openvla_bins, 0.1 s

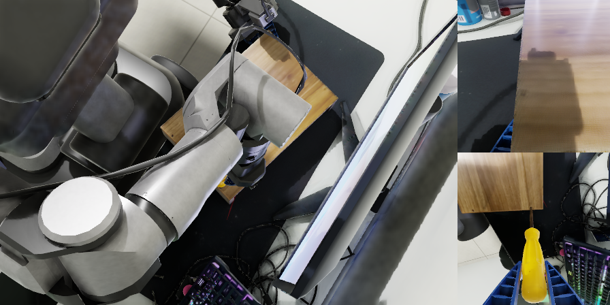R -13 35 952, -16 35 92, 67 73 -16, 27. L 104 -219 1257, 61 72 32, -73 67 -12, 13. Camera 1209, 0 -19 -98

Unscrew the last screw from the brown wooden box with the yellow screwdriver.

127 126 128 128 128 128 0 128 128 128 128 128 128 0
